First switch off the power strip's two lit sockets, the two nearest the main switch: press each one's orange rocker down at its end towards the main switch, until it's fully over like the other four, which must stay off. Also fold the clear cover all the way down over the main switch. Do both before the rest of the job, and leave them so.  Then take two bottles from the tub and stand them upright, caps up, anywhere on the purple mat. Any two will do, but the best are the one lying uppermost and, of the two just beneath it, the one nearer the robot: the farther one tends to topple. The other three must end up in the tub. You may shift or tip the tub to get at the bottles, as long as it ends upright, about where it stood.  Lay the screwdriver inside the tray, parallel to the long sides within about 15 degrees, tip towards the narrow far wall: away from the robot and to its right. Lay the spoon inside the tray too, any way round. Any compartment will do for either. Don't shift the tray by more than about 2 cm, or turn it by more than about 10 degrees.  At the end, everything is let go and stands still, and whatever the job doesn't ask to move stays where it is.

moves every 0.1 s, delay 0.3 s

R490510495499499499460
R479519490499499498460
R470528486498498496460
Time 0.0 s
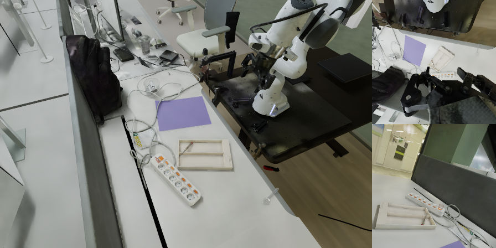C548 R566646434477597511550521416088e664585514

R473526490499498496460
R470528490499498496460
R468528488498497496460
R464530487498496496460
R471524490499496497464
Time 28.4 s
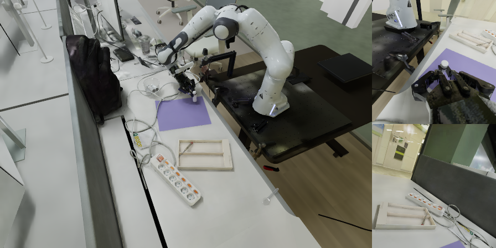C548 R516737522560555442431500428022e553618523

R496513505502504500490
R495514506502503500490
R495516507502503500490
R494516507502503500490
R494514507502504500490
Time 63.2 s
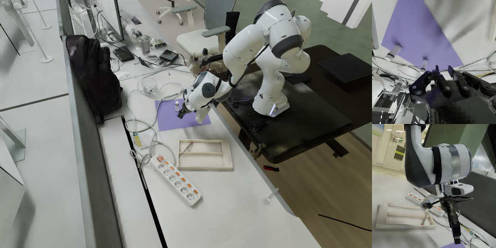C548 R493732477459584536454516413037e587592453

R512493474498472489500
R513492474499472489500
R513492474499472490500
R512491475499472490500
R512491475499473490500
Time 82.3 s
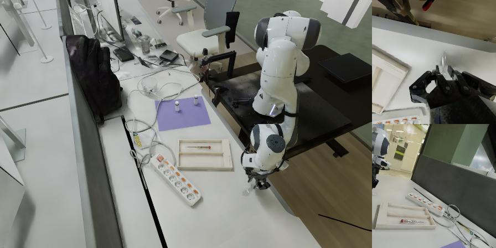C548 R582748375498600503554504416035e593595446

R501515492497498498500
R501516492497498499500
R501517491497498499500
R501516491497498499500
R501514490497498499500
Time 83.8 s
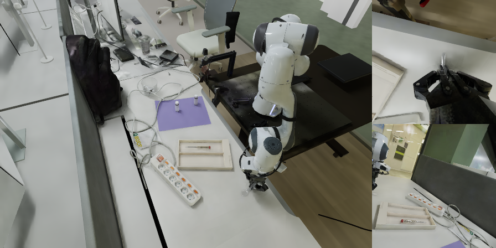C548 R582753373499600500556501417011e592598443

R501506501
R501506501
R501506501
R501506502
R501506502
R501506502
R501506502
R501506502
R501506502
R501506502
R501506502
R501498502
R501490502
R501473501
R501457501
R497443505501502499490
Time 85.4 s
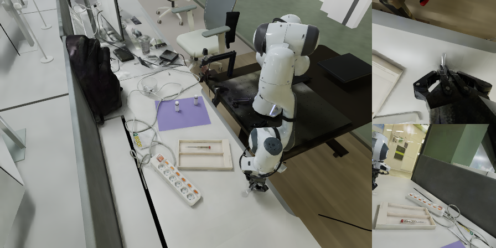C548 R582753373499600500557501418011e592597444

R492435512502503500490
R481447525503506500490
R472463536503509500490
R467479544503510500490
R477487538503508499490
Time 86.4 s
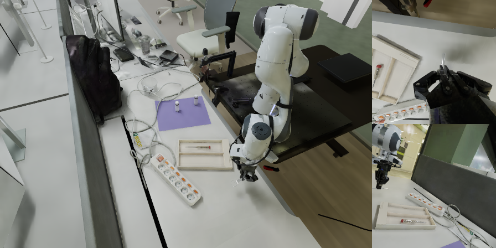C548 R567738379500600500545500411011e591589455

R473488532500509500490
R469489534500511500490
R475489530500509500490
R475490530500509500490
R474490530500510500490
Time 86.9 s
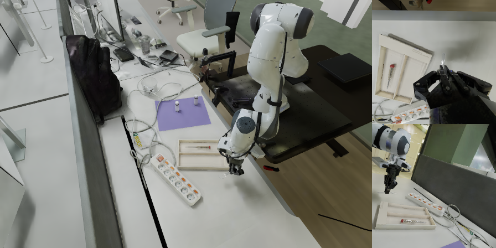C548 R554739388500600501535501406011e588588458

R470490533500511500490
R477490528499509499490
R475490528499509499490
R473491528499509499490
R469491530500510500490
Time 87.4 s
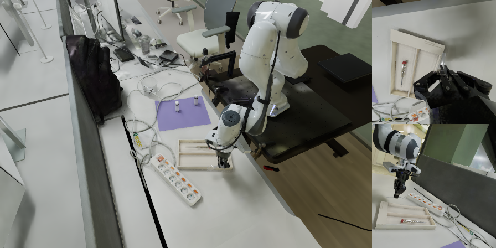C548 R541739398499600501523501403011e585588462

R476491523500509500490
R478501520499508499490
R481509517499508499490
R486511513499506499490
R492517508499504499490
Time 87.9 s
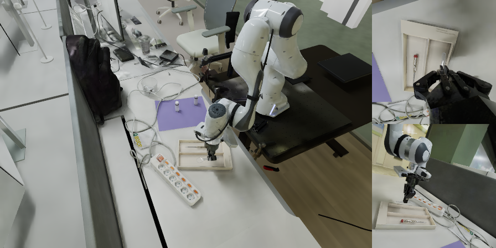C548 R530739407499600501513501401011e582589464

R497518503499503499490
R500518501
R501515500
R501512500
R501506499
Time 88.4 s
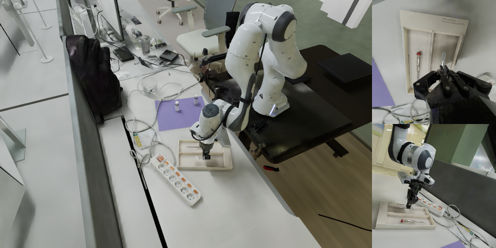C548 R526746410499600501508501400011e578592463

R501503499
R501502500
R501503500
R501504501
R501504501
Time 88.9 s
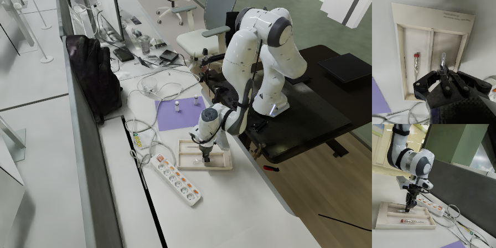C548 R526751410500600500508500400011e575596461

R501503501
R501503501
R501503501
R501503501
R501503501
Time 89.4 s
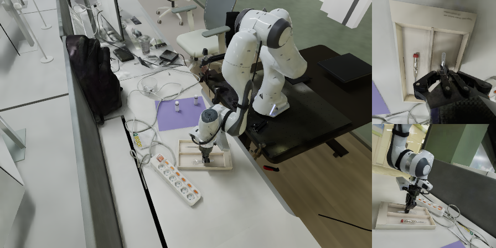C548 R526752410499600500508500400011e574596461

R501503501
R501503501
R501503501
R501501500501501499519
R500500500501501499519
R500492500501501499518
R501483501501501500509
R502466502501501499540
R504449504501501499540
R506432505501501499540
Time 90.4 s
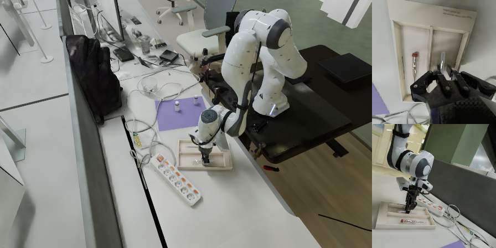C548 R525752409499600500508500400030e575596461

R508421507501501498540
R512436510501501498536
R515457513502501497527
R517477514502500497519
R516489513502500497509
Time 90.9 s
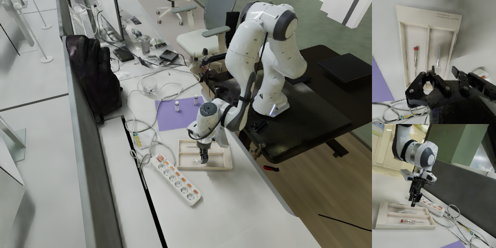C548 R522735407497600499508499400069e580590465

R514493511501501497500
R513492510501501497500
R510491508
R506490506
R503492503
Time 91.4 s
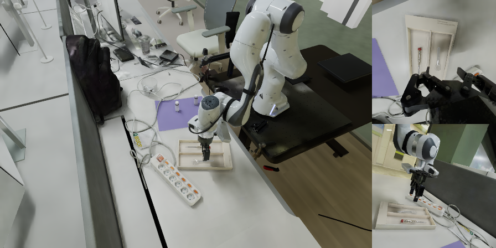C548 R525732409499600500507500400088e585585468

R502496501
hold
R500502499
R499503499
R498503498
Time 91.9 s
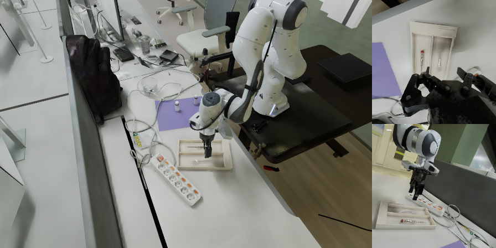C548 R526729410500600501507501400088e587584470

R498503498
R498503498
R498503498
R498502498
R498502498
R498502498
R497501498
R497501498
R497500498
R498500499
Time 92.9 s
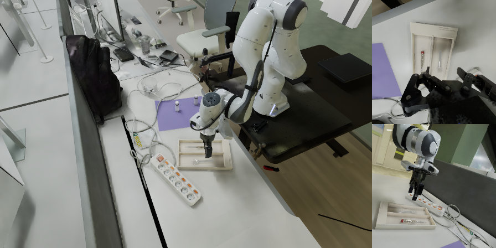C548 R527729411500600501507501400088e587584470

hold
hold
hold
hold
hold
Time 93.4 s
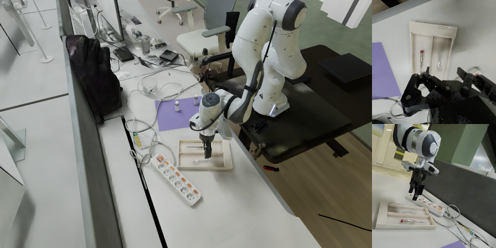C548 R526729410500600501507501400088e586584470

hold
hold
hold
hold
hold
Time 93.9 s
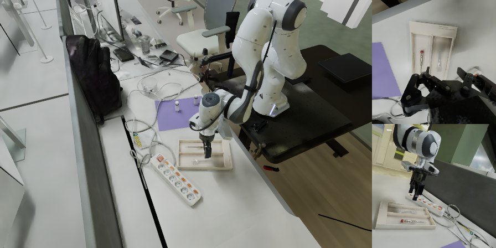C548 R526730410500600501507501400088e586584470

hold
hold
hold
hold
hold
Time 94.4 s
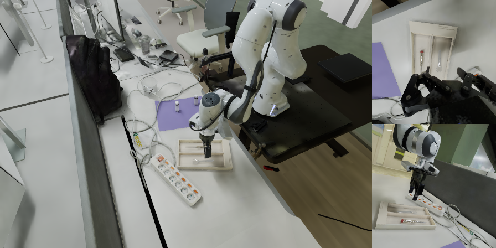C548 R526730410500600501507501400088e586584470

done
